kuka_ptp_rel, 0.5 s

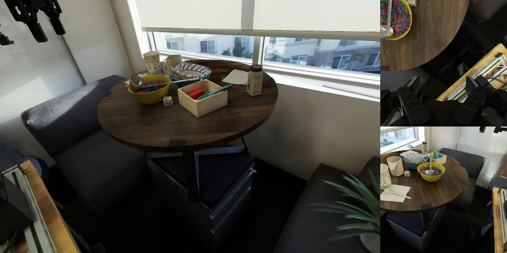R joints -204 -114 115 -90 -89 20, 343 0 309, -1 2 -100, -69 -72 -1, 76. Camera 220 -591 361, 53 60 -60, 68 -72 -11

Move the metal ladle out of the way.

PTP_REL {A1 6.67, A2 20.30, A3 -8.22, A4 -12.43, A5 -0.74, A6 15.18}
GRIP(39.7)
